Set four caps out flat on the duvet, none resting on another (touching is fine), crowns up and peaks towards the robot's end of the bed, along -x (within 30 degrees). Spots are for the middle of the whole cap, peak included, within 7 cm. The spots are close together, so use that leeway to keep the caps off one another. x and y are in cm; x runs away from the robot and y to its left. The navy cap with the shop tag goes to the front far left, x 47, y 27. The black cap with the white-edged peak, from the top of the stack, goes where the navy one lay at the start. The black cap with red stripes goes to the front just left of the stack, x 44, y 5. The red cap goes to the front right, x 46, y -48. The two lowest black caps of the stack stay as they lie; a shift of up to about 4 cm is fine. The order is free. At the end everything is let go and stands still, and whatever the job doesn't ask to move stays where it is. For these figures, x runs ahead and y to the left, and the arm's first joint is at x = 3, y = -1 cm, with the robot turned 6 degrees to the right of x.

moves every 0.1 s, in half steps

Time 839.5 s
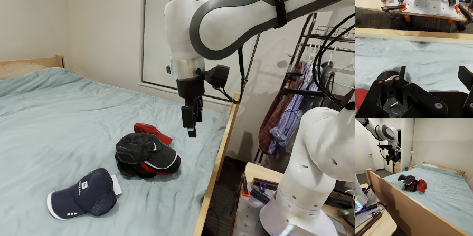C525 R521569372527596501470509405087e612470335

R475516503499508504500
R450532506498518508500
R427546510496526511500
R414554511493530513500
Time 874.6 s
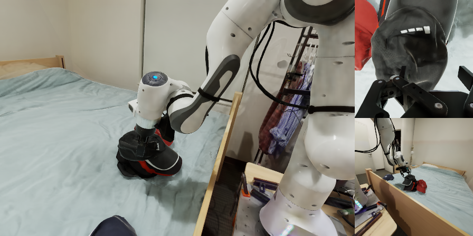C525 R474613406486592536494535407087e566477362

R475528511
R476522509
R478518508
R478514508
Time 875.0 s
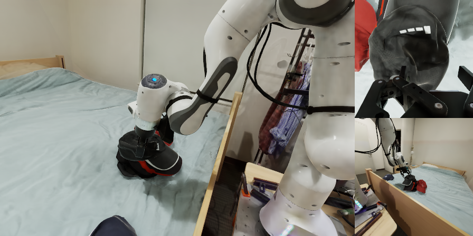C525 R474615407486592535494535406087e564478363

R478512508
R480512506
R482512507
R489510504
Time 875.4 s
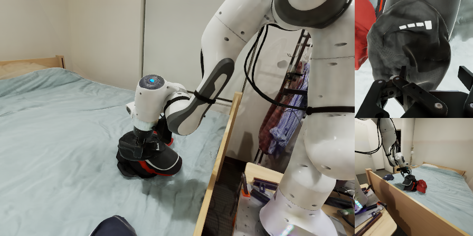C525 R472616407486592536495535407087e562479363

R493506503
hold
hold
R504496501
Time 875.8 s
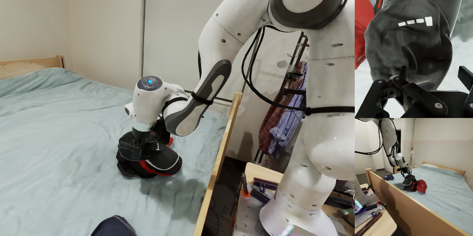C525 R470617408486592535495535406087e561480364

R504496499
R504496499
R504496499
R504496499
R504496499
R504496499
R504496499
R504496499
R504496499502500500500
R504498499
R504498499
R506500499
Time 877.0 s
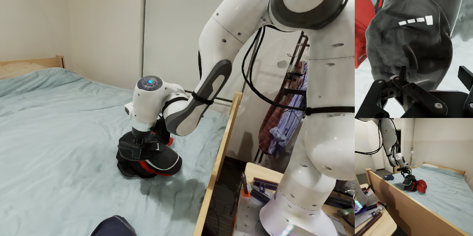C525 R470617408486592536495536407087e561480364

R506500499
R506500499
hold
hold
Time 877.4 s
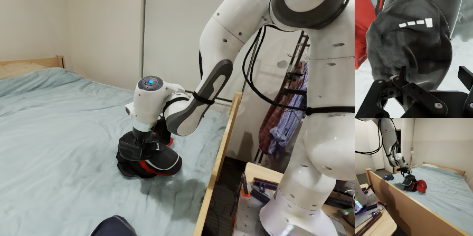C525 R471617408486592536494536407087e562479364

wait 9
R504502501
R510502500498500498500
R516502499
R513502498
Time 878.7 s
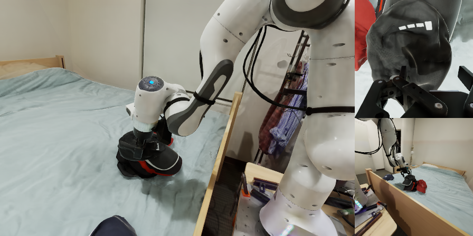C525 R472617408487592536495536407087e562479364

R510500500
R506498499
R504498501
hold
hold
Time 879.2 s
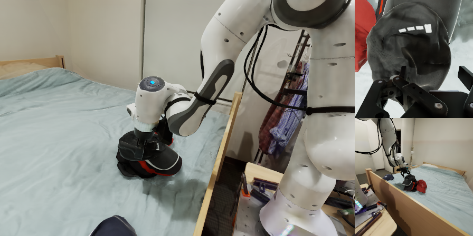C525 R473617408487592536495536407087e562479363

R502500500498500500460
R502500500498500500460
R502500500498500500460
R500500500498498500460
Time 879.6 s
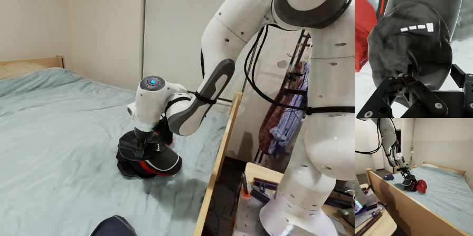C525 R473616408487592536494536407067e563479363

R500502498498498500460
R500504498498500500460
R500504498498500500460
R500504498498500500460
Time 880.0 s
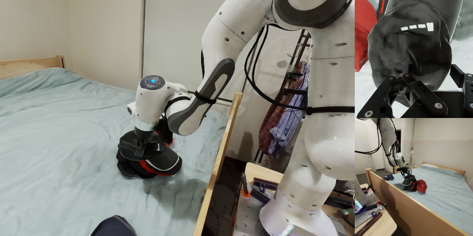C525 R473616408487592536495535407065e563479363

R501504496
R501504496
R501504496
R501504496
R501504496
R500504498
R500504498
R500504498
R500504498
R500504498
R500504498
R500504498
R500504498
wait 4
R500482500
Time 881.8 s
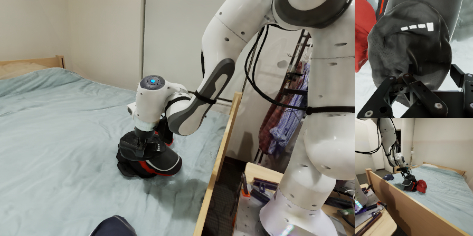C525 R473617407487593535495535406065e563479363

R500462500
R495430503
R494400509
R498376512508496500490
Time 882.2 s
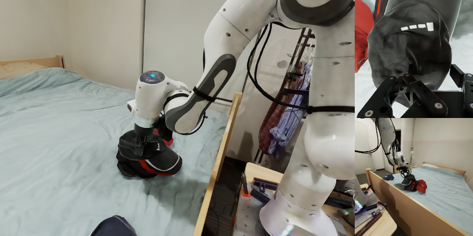C525 R473612406487594532493531405065e566477362

R502362513508496500490
R504388511508496500490
R506420509508496500490
R508450510506496499490
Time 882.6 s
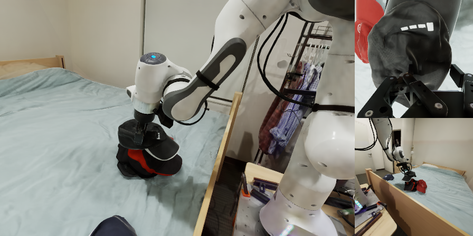C525 R473601406487593533493533406065e572473358

R506468509506498499490
R502472513506498499490
R498470512506498499490
R498470512506498499490
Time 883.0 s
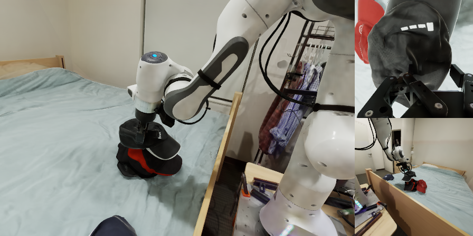C525 R474599407487593534494533406065e573473357

R496474509
R496484507
R495494505
R495502503
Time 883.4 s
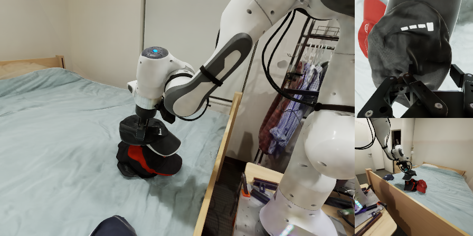C525 R474596407487593535494535406065e575472356

R495504503
R495504503
R495504503
R495504503
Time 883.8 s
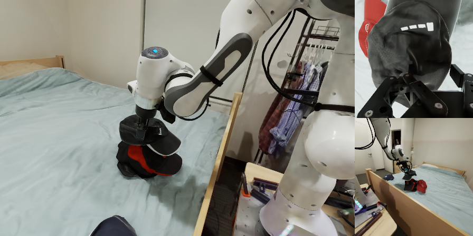C525 R474596407487593536495535407065e575472356

R495504503
R496506501
R496506501
R498504500
hold
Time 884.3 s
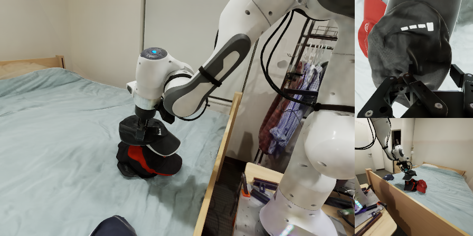C525 R473597408487593535495535407065e574472356

hold
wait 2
R478500479498500502490
R455502460494498501490
R436504442492498500490
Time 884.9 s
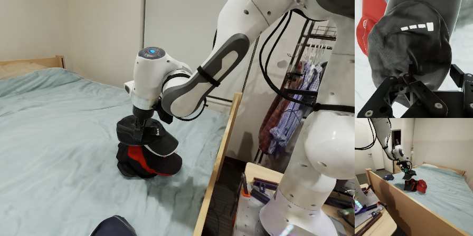C525 R470596405486593535496535406065e573473356

R426508430490500500490
R421512427488502500490
R423512427488502500490
R422514429488502500490
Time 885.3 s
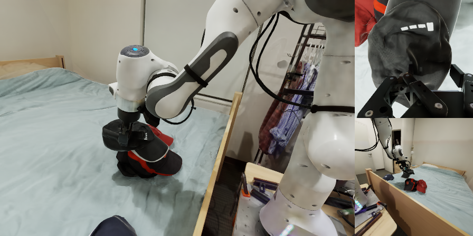C525 R459597395485594531497531405065e567475357

R422514431488502500490
R424512432488502500490
R424518432488502500490
R424524432488502500490
